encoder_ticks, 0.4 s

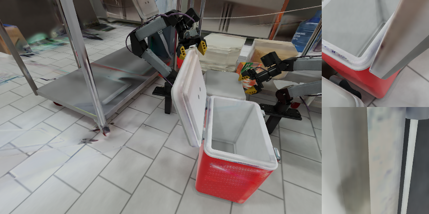R joints 48 42 21 -31 -36 56, 61 -114 273, -11 77 -63, 4 -63 -78, 90. L joints -89 39 68 -74 41 44, -105 188 484, -65 -55 -53, -56 81 -16, 86. Camera -887 128 776, 75 22 -62, 28 -96 1
2597,2522,2292,1694,1637,2689,90,1037,2487,2818,1209,2517,2547,86

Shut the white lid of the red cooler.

2602,2516,2289,1696,1643,2698,84,916,2560,2913,1144,2455,2674,87
